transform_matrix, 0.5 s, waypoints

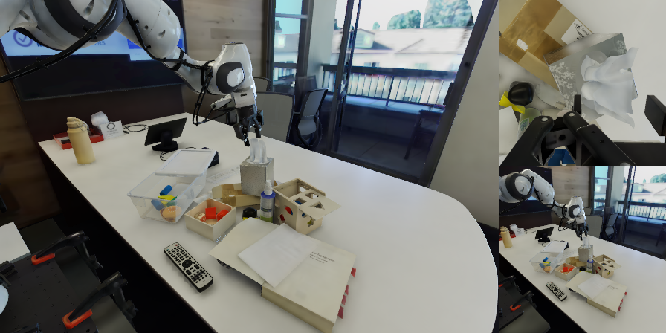R 821 36 271, 24 -2 -97, 97 -3 24, 65. Camera 112 -530 594, 70 57 -43, 63 -77 0
matrix: 0.039 0.970 0.240 0.821 0.999 -0.034 -0.024 0.036 -0.015 0.241 -0.970 0.271; gripper: 0.065

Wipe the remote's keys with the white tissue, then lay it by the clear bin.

matrix: 0.045 0.961 0.273 0.832 0.999 -0.043 -0.013 0.034 -0.001 0.273 -0.962 0.258; gripper: 0.026
